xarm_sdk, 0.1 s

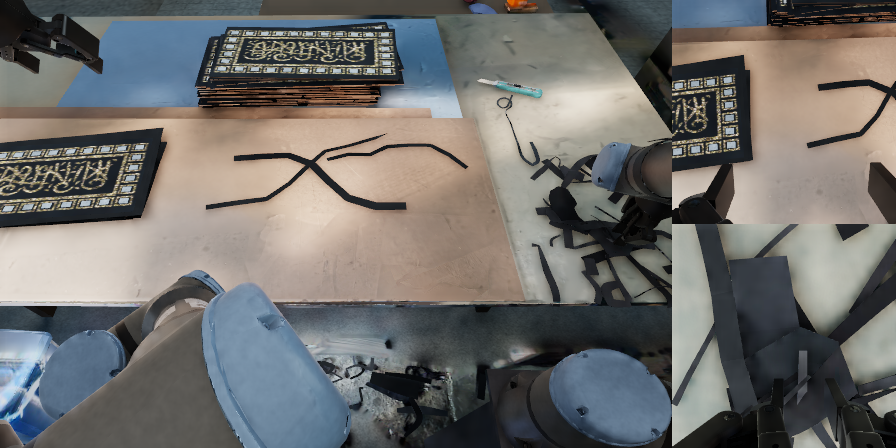R 372 -612 37, 0 0 -100, -96 27 0, 29. L 373 403 439, 50 0 -87, 0 -100 0, 88. Camera -113 -2 762, 57 3 -82, 3 -100 -1
right.set_servo_cartesian([371.6, -611.7, 37.4, -179.9, -0.2, -105.7])
right.set_gripper_position(281)
left.set_servo_cartesian([373.2, 402.8, 438.7, 179.8, -29.9, 0.1])
left.set_gripper_position(850)

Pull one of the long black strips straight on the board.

right.set_servo_cartesian([371.7, -611.9, 47.7, -179.9, -0.2, -105.7])
right.set_gripper_position(346)
